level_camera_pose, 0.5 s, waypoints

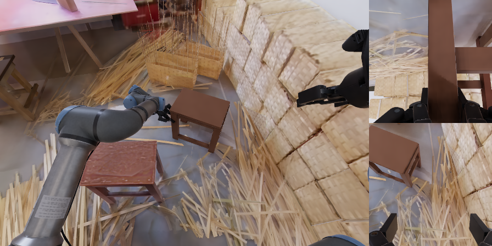R 336 332 300, 2 88 48, 100 -2 -1, 88. L -67 887 670, 79 50 -34, 39 2 92, 33. Camera 1118, 0 81 59, 100 0 0
R584583325502588548600498499088 L483722417579550466539502592033

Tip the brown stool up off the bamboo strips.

L483723417580549466539501592000
